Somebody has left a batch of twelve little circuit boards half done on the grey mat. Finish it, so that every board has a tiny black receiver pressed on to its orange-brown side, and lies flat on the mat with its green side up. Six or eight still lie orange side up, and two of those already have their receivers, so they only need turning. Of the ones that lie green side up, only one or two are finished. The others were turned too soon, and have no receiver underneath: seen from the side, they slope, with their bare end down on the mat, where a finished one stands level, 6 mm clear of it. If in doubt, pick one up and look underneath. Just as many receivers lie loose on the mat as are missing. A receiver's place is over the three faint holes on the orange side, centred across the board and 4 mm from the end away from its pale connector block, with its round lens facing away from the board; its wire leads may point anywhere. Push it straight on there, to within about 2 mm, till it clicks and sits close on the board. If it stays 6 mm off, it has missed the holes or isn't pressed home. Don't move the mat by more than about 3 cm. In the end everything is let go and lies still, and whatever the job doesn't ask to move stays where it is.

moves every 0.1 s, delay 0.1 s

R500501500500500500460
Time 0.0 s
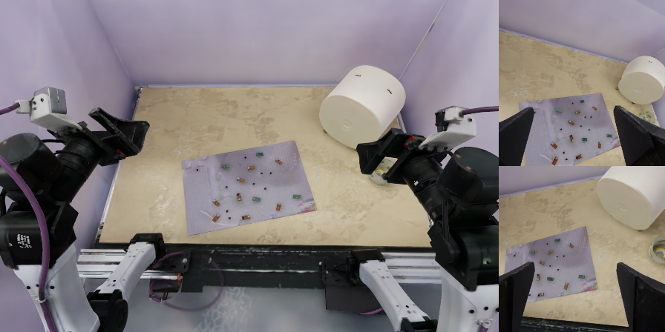C561 R562621324489527595596529503088 L432610332521516597589455488087

R499501500500499500460
R496506501499498499464
R493510502499496497490
R487519503498493495494
R484523504498491493500
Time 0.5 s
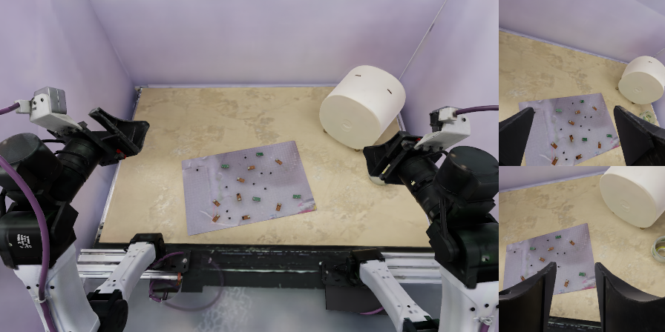C561 R559625324484531594596528507041 L432610332521516597589455488087

R482526507499489491500
R480526510500488489500
R484519510502490491500
R482519510503489491500
R481519511504489491500
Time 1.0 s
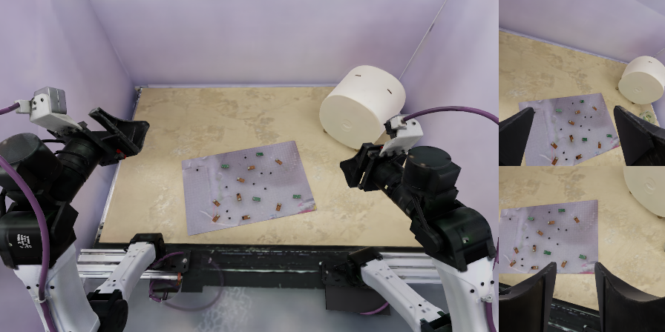C561 R550638325472542586596520522041 L432610332521516597589455488087

R479521512503488490500
R476524511502486490500
R476523513503486490500
R476524513502486491500
R473526513501484491500
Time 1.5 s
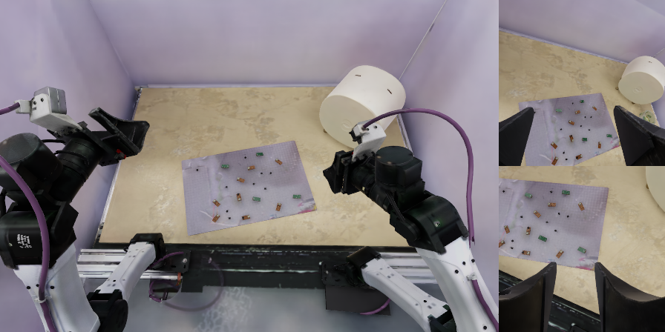C561 R542652328463550578592510537041 L432610332521516597589455488087

R472525512502483491500
R471524511502483492500
R470525509502482493500
R468525510501482493500
R469525511501482493500
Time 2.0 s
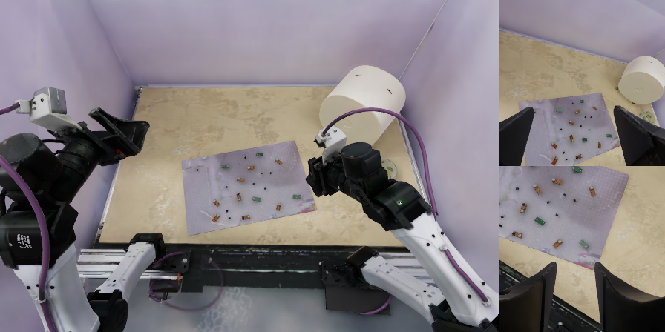C561 R533666331457561567585501553041 L432610332521516597589455488087

R468527510501482493500
R468527510501481493500
R469526509501482494500
R468527509500481493500
R467529509500481493500
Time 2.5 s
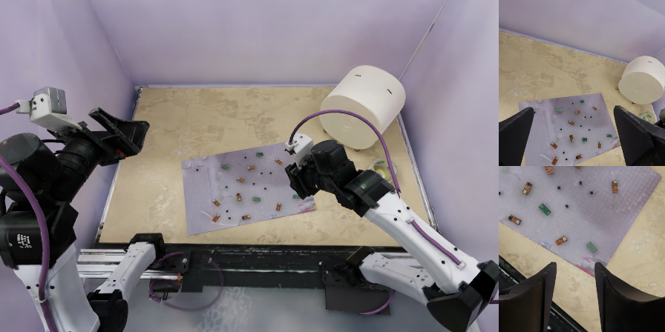C561 R523679333453571553572496569041 L432610332521516597589455488087

R468528508500481494500
R468530508500481494500
R468530507500481494500
R469529507500481494500
R468529507499481494500
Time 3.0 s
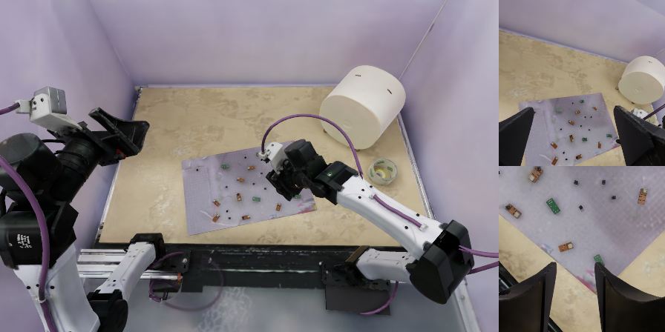C561 R513694335453580538556494583041 L432610332521516597589455488087

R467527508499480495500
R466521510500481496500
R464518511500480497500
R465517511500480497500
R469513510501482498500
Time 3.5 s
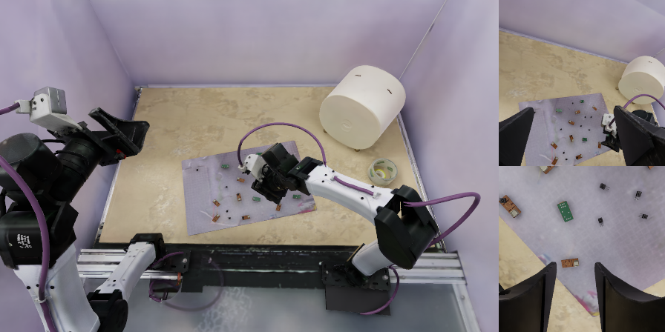C561 R505709337458588522538495592041 L432610332521516597589455488087

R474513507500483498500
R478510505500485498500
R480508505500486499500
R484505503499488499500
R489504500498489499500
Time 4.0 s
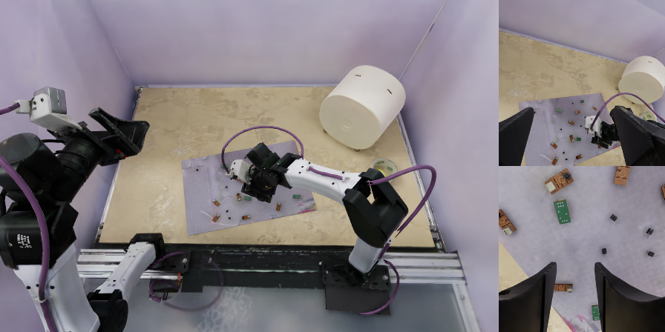C561 R499717339461591514523495597041 L432610332521516597589455488087

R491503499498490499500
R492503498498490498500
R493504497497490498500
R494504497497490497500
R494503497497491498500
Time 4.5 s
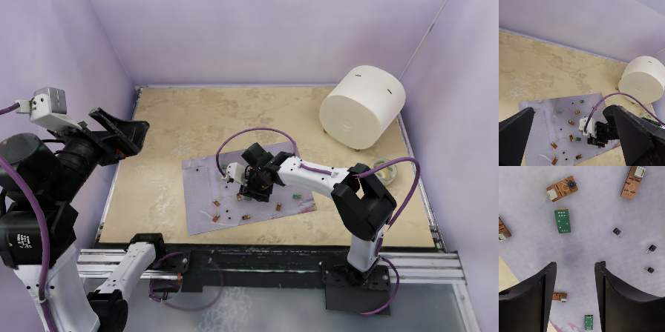C561 R497721340463592510515496599041 L432610332521516597589455488087

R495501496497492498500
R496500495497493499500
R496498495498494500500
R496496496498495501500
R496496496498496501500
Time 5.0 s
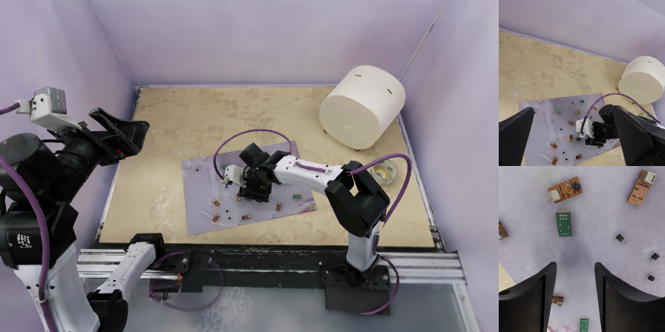C561 R497722340465593507511496599041 L432610332521516597589455488087

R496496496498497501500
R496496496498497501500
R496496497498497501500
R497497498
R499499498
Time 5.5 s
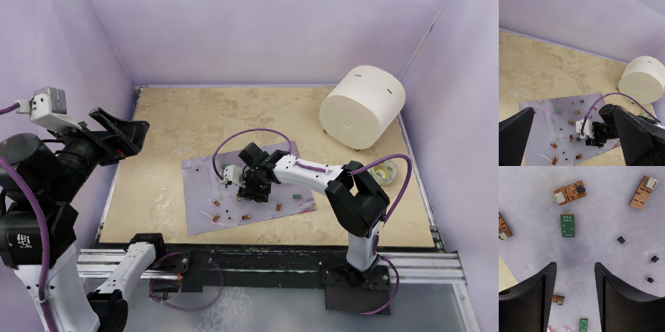C561 R496721339463593505508498600041 L432610332521516597589455488087

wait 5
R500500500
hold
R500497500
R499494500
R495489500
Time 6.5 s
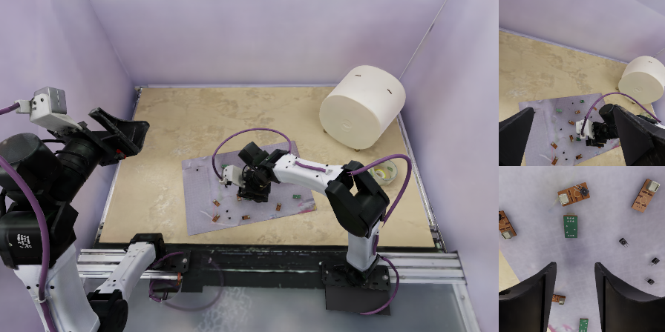C561 R496721339464593504507499600041 L432610332521516597589455488087

R491485501
R485484502500501500500
R484488501
R485497499499503498500
R488503498498504498500
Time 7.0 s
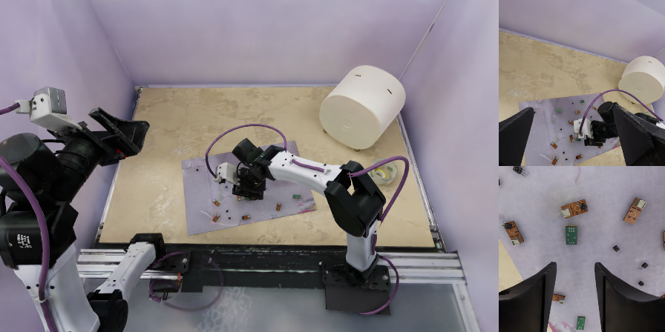C561 R490716339463593503505498600041 L432610332521516597589455488087

R492509499499504497500
R495512502500504498500
R497508504501504499500
R498507505502504500500
R498507506502504500500
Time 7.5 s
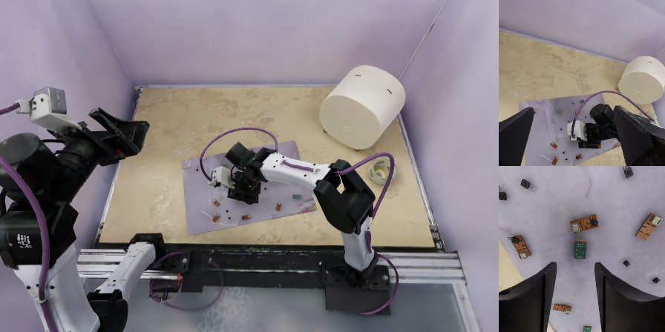C561 R488721337465594500506502600041 L432610332521516597589455488087

R498508506502503500500
R500511505502503499500
R500511505502503499500
R500508505502503500500
R501508504502503499500
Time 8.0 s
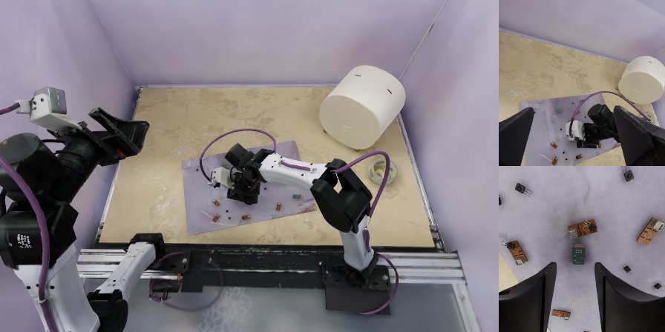C561 R487723338465594500506502600041 L432610332521516597589455488087

R502508503501503499500
R503508502501503498500
R503508502501503498500
R503506502502503499500
R503505503502503499500
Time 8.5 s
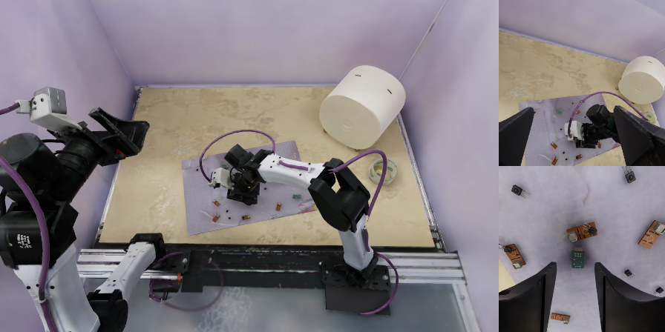C561 R487724338466594499506503600041 L432610332521516597589455488087

R503504503502503499500
R503504503502503499500
R503504503502503499500
R502504502501503499500
R502502502
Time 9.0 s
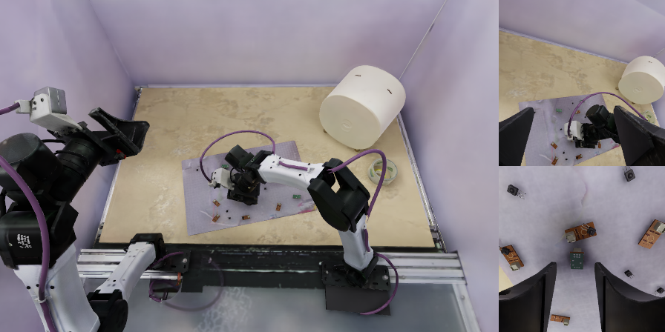C561 R488725338467594501508502600041 L432610332521516597589455488087

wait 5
R500501499
hold
R500502499
R500503499
R500503499
R500503499
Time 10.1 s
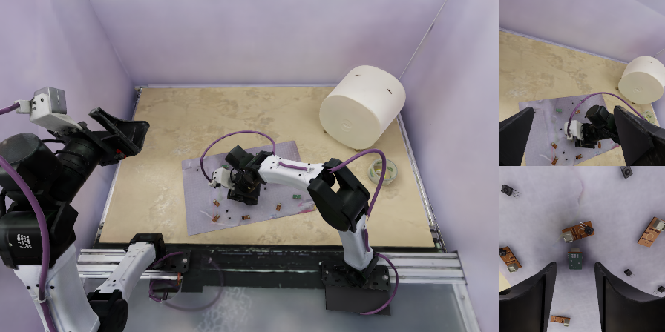C561 R488726338467594502509501600041 L432610332521516597589455488087

R500502500
R500502500
R500502500
R500502499
R500502499
R499502499
R500502500
R500502500
R500502500500499500460 L500500500500500500467
R500502499500499500460 L500500500500500500467
R500502498499499499474 L500500500500500500475
R501502497498499499489
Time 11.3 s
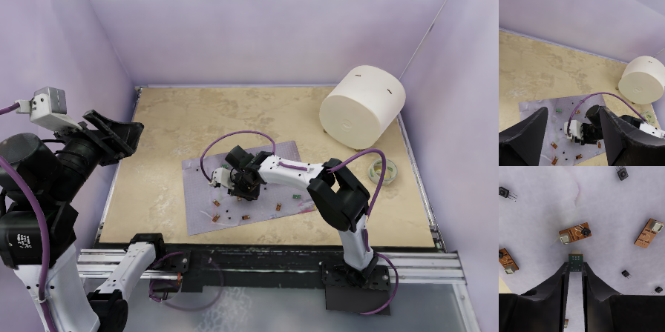C561 R488726339466594503509500600013 L432610332521516597589455488054

R501502497498499499488
R501502497498499499488
R501502497
R501502497
R501502497 L501501500
R501501497 L502503501499501499500
R501501497 L504505502499502498500
R501497497 L506510504498503496500
R501494497 L510513505498505494500
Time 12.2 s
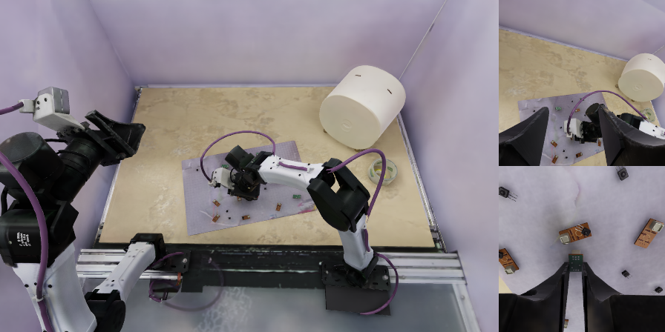C561 R488726339466594503509500600013 L433613333522518596588455489054

R501488497 L517515506498508492500
R501481497 L521514506499510490500
R501474499497501501490 L525514507499512488500
R499467503498502504490 L527515509499513487500
R497463507496505509490 L529515509499514486500
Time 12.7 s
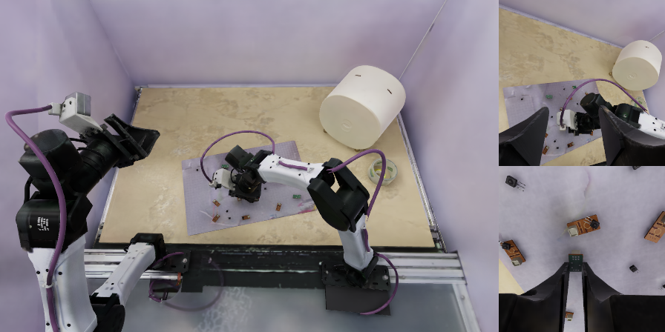C561 R489724336469595498509505600013 L438625337532525591583445487054

R497460509495507512490 L531515509499514486500
R500457513492511515490 L532514508500515486500
R499454515491513518490 L532513508500515486500
R497450515489514522490 L530512509500514485500
R496448514489515524490 L530512509500514485500
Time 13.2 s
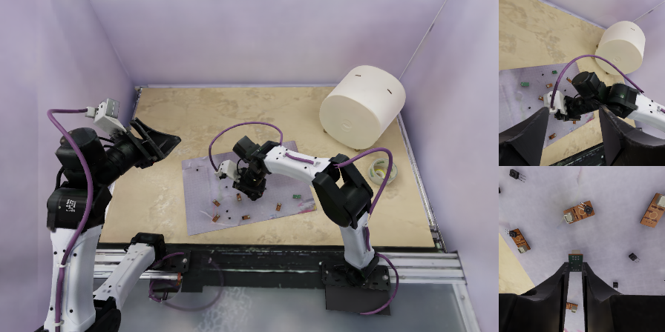C561 R492721339460591489519520596013 L447637342548528583572433482054

R495446514488515525490 L531512509500515485500
R496447513488515525490 L531512509500515485500
R496449511487515526490 L531512509500515485500
R497450511487515526490 L531513510499515485500
R497451510487515526490 L531514510499515485500
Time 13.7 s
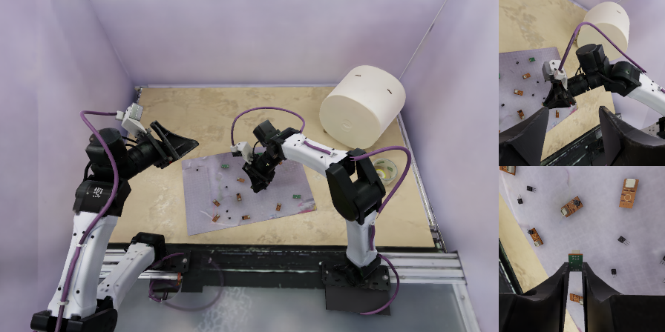C561 R495713343439577482532544584013 L457649346563526573557421479054

R497452510487515526490 L531513510499515485500
R497452510488515526490 L531513509500515485500
R498451511488515526490 L531512508500515484500
R498450512489515526490 L531512508500515484500
R499449513490514526490 L530509507501515484500
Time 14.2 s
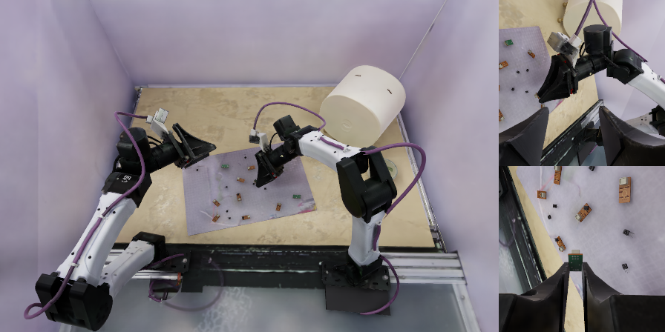C561 R497707346420558483536569563013 L467663351576524560542411482054

R499449513490514526490 L530508508502516484500
R500449514490514526490 L529509507501516484500
R500449514491514526490 L529510506501515484500
R501448515491515526490 L529509505502515484500
R502447515492515526490 L529507505502515484500
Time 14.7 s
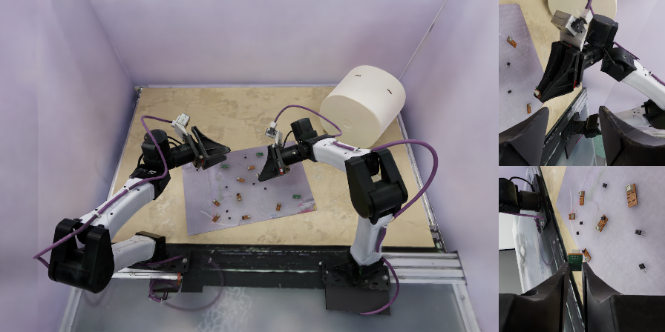C561 R499702348407536491531588537013 L478675356587517546526404487054

R502445517493514526490 L528507505503515484500
R502444518495514525490 L527505504503514484500
R502444517497513524490 L525503502504513485500
R501449514502509519490 L517494498505511488500
R501454512503507517490 L515489498506509489500
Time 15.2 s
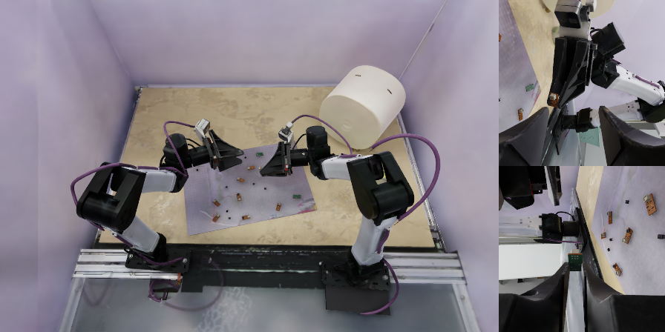C561 R501695351401514506515598514013 L487687359594508534511401493054

R501461511503507514490 L515485499507508490500
R502471508502506511490 L515487500507507492500
R502476507501506509490 L515490501505506494500
R501477509503506508490 L513488501505505495500
R501479509504507507490 L512487501505504495500
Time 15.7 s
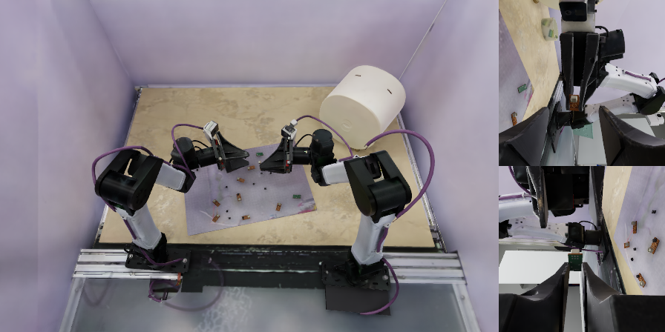C561 R500689352400504509505599509013 L492687359596501529503400492054

R501482509505506505490 L509489501504503496500
R501484508505506504490 L509491501504502497500
R500484508506505504490 L509490502504502497500
R500485508506505503490 L509490502504501498500
R500487507506505503490 L508491503504501498500
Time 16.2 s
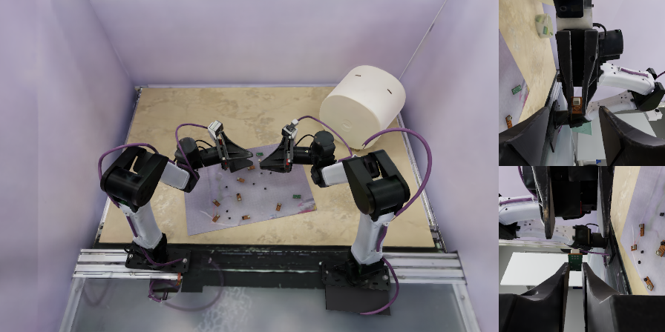C561 R500687353401501511502600508013 L495687358597499525501400491054

R500488506506504502490 L507491503503500498500
R500490504505503502490 L506491504503500498500
R501492502504502501490 L505491504503500498500
R501493501 L504492505503500498500
R501495500 L503492505503500498500
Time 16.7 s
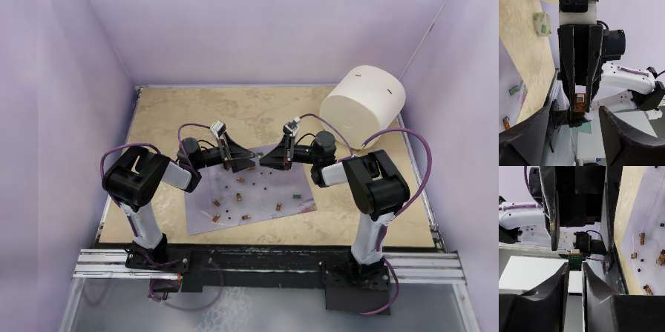C561 R500686355401499515501599512013 L496687357597499525501400491054

R501495499 L503492505503500498500
R501495499 L502492503503500499500
R501496499 L501494501
L500497500
hold
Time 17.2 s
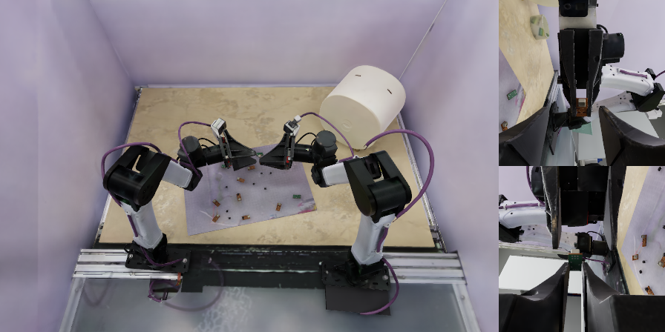C561 R500684354401499515501599514013 L497685359597497525500401489054

R500503500 L500498500
R500503500
R500503500
R500503500
R500503500
R500503500
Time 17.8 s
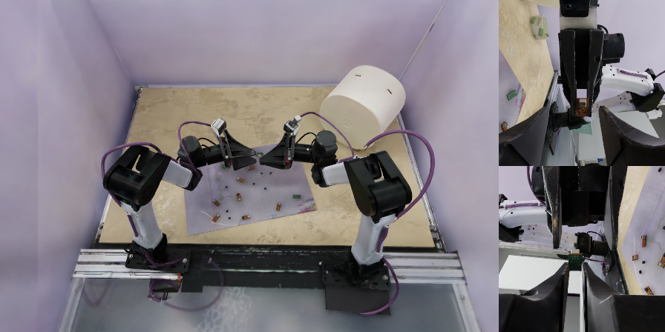C561 R500684354401499515501599514013 L497685359597497525500401489054

R500502500
R500502500
hold
L500498499
L500498500
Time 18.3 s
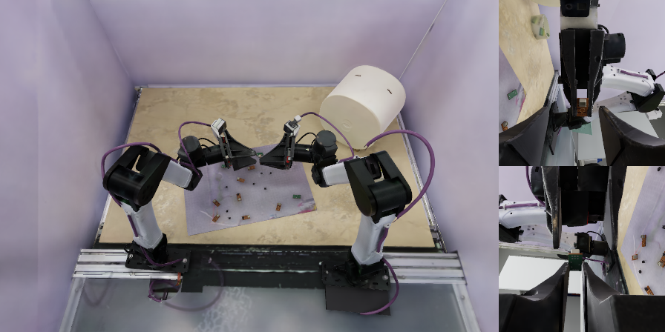C561 R500684354401499515501599513013 L497685359597497525500401489054

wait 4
L500500500
L501500500
L503499499
L505498498
L507497498
L507497499501500499500
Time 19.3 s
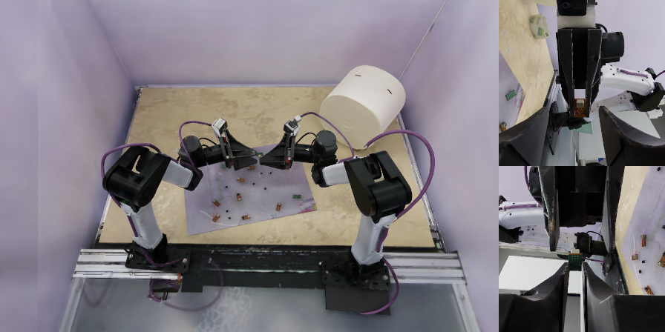C561 R500684354401499515501599513013 L498685358597497524500401488054

L506496500
L506497500
L507497500
L506498500
L504499500
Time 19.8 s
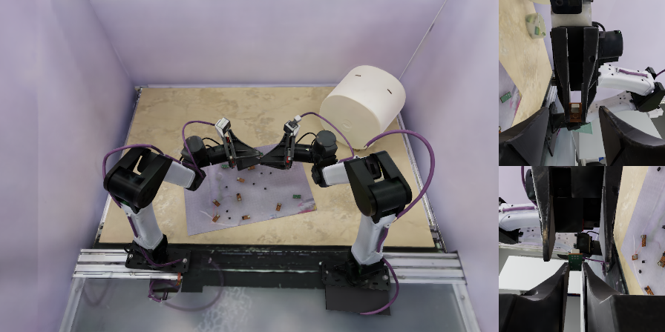C561 R500684354401499515501599513013 L501683357597496524499401487054

hold
hold
hold
hold
hold
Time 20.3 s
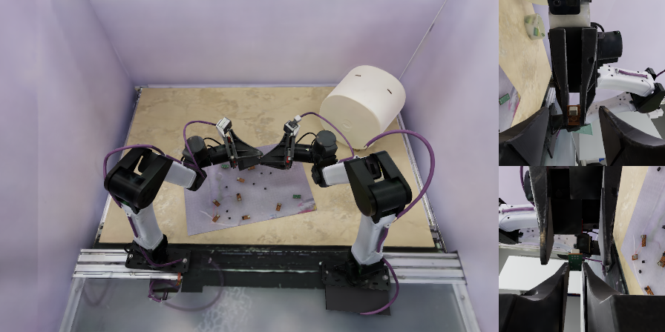C561 R500684354401499515501599513013 L501683357597496524499401487054

L500500500500500500460
L500500500500500500460
L500501500500500500460
L500500500500500500478
L500500500500500500478
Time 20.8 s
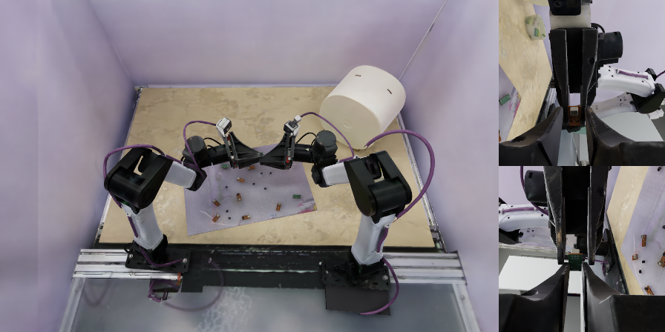C561 R500684354401499515501599513013 L501683357597496525499401487023

L500500500500500500478
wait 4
L500500500500500500514
L500500500500500500512
L500500500500500500511
hold
R500498500
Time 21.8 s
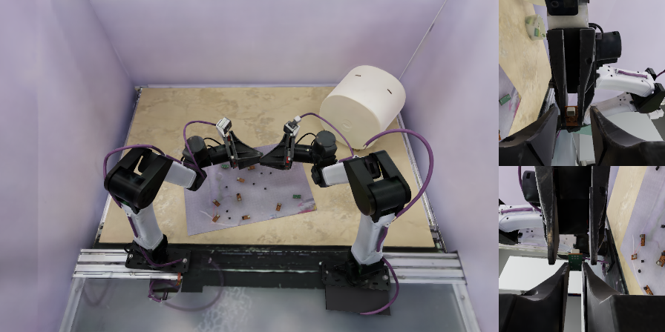C561 R500685355401499515501599513013 L501683357597496525499401487034

R500498500
R500498500
R500498500
R500498500
R500498500
R500498500 L499500501
R500498500 L499500502
R500498500 L499500502
R500498500 L499499503
R500498500 L499499502
R500498500 L499499502
R500498500
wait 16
L500501500
L499502501
L499503501499500500500
L498503502
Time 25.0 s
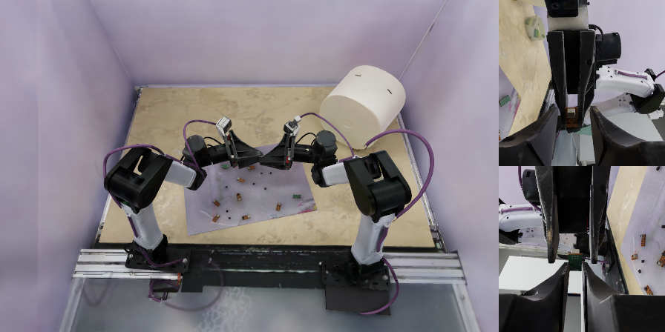C561 R500685354401499515501599513013 L501683358597496525499401487034

L499504501498500500500
L499504501
L500504501
L500504500
L500504500
L500504500
L500504500
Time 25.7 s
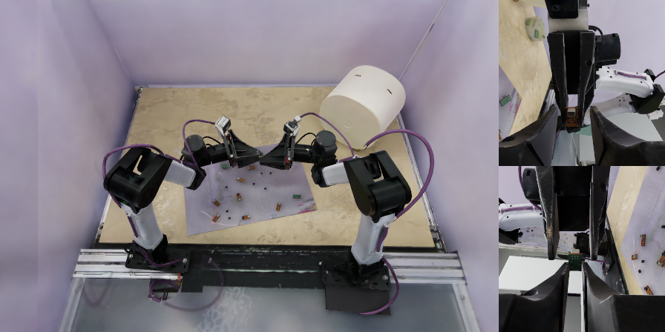C561 R500685354401499515501599513013 L501683358597496525499401487034

L501504500
L500504501
L500502500
hold
hold
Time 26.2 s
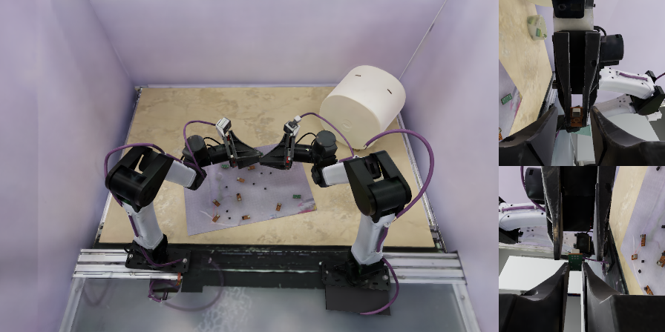C561 R500685354401499515501599513013 L501684359597497525499401489034

hold
hold
hold
hold
L500500500500499500466
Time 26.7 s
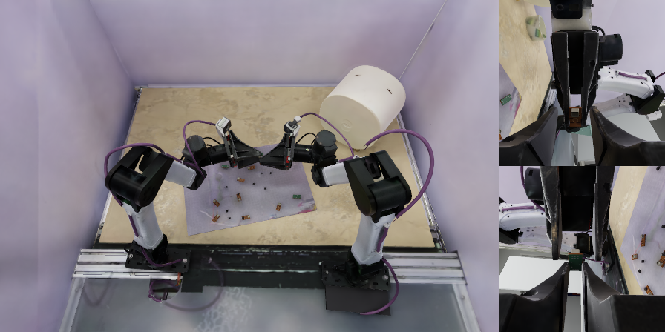C561 R500685354401499515501599513013 L501684359597496525499401488034

L500500500500499500466
L500500500500499500478
L500500500500499501488
L500501500500500501488
L500501499500500501488
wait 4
R500500500500500500516
R500500500500500500516
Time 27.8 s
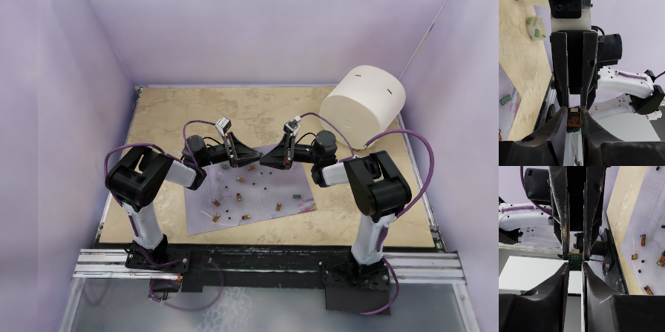C561 R500685354401499515501599513013 L501684359597496525499401488012

R500500500500500500515
hold
L500497499
L500496499
L500496500
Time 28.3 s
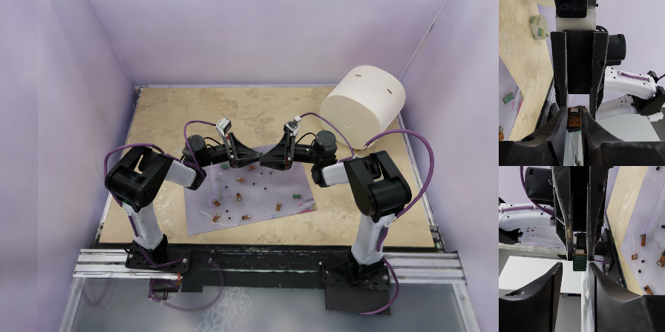C561 R500685354401499515501599513028 L501685359597498525500401489012

L499497500
R501500500 L499498500
R503500501500500500509 L496499500
R506500501500499499509 L493499501
R508502503501499497506 L486501501501499503490
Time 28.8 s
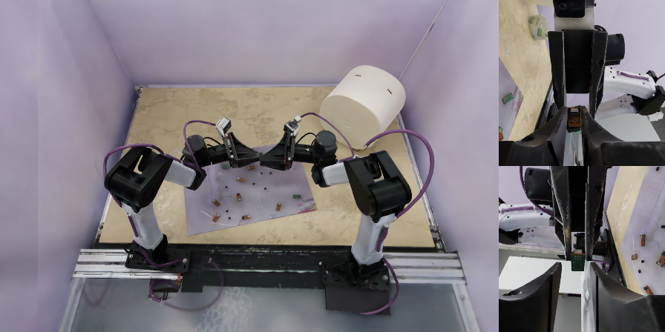C561 R501685355401499515501599513036 L501685358597498525500401489013

R510503503502497495500 L481502502501499505490
R509506503504495491500 L475506501501499510490
R508510502505493488500 L473513500500500514490
R505517501506491483500 L470523498498500520490
R503523499506490479500 L469531497496500525490
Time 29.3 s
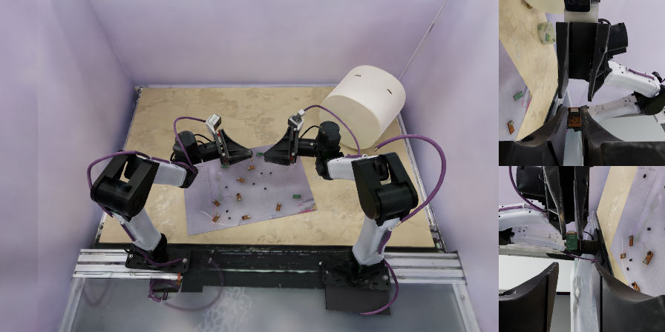C561 R504684359401507514510597522036 L492683360595504529510402483013

R501530497505489476500 L469537496495500529490
R500535493504488474500 L469539496495500531490
R499539490504488472500 L469538497495500531490
R499544489503489471500 L467538498495499532490
R497552487501489469500 L465539497495498533490
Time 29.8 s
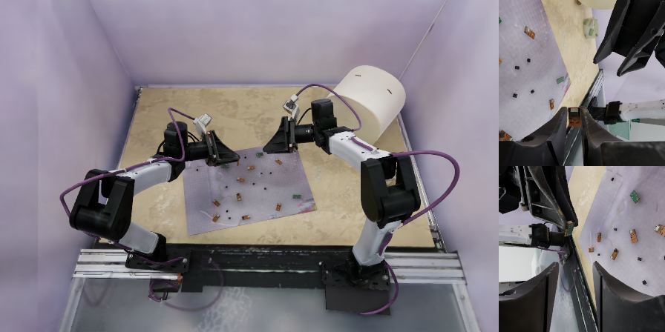C561 R503685364405531509532585542036 L481691360588534532541410483013

R499556487500489469500 L464537497495498533490
R500553489501489469500 L464535496496498533490
R501548491502489469500 L463532497497498533490
R501545493503489469500 L462530498498497532490
R501544493504490469500 L462528499498497532490
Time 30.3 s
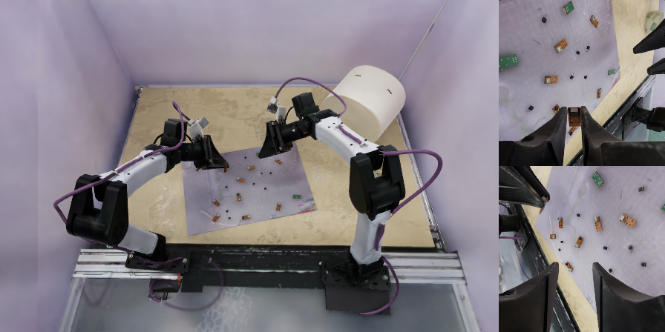C561 R501695365420560504552566554036 L470702360569564534571431486013

R502545493504490469500 L463527499498497532490
R503545493504490469500 L464526500499497532490
R503544495504490470500 L468525500499497532490
R504544496505491470500 L471526499498498531490
R505543495504491470500 L476526500498498530490
